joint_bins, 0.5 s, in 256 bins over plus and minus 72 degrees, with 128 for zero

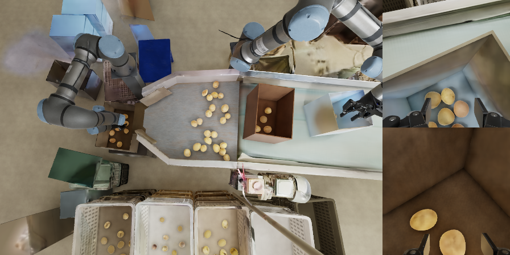R joints -110 -171 -114 -13 107 -156, 256 -536 85, -31 42 -85, 76 65 5, 66. L joints -30 -112 -88 -74 66 86, 516 792 679, 33 -27 -91, -44 -89 10, 58. Camera 687 -26 1725, -19 2 -98, 11 99 -1

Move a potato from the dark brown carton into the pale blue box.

128 128 128 128 128 128 191 129 129 138 116 128 129 168
